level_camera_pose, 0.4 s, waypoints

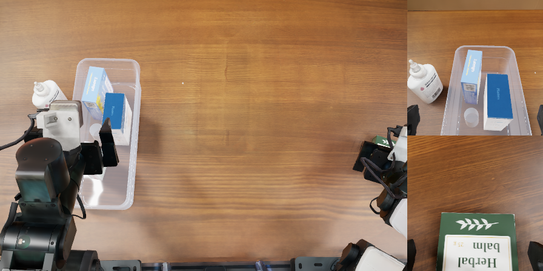R 404 878 249, 21 74 64, 95 1 -31, 95. L -207 698 248, -1 50 87, 100 1 1, 95. Camera 904, 1 95 31, 100 -1 0
R601719312521574564595501469095 L448674312499550587600501501095

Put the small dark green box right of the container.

R601721313520574564595501469090 L448674312499550587600501501096
